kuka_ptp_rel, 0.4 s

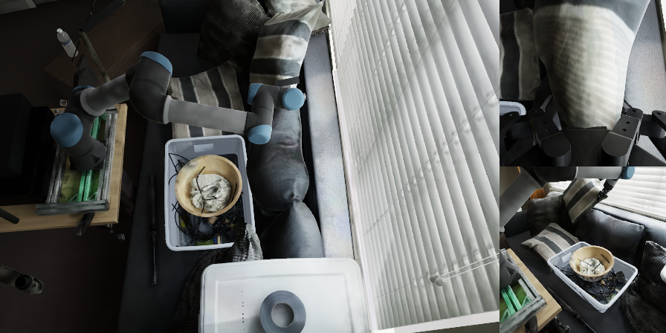R joints -191 -34 41 -93 -53 -109, 865 115 486, 6 60 -80, 99 6 12, 66. Camera 649 -805 1712, 3 45 -89, 100 -8 -1

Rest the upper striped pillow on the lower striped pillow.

PTP_REL {A1 -2.88, A2 -8.02, A3 10.15, A4 3.57, A5 1.72, A6 -1.48}
GRIP(23.6)
